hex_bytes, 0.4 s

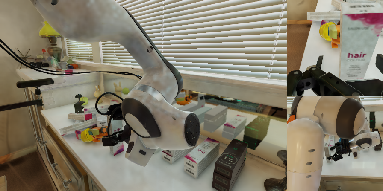R -113 306 528, -63 41 66, 73 2 68, 87. Camera 388, -1 28 96, 100 2 0

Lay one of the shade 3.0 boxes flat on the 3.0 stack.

80A80280480A804806001
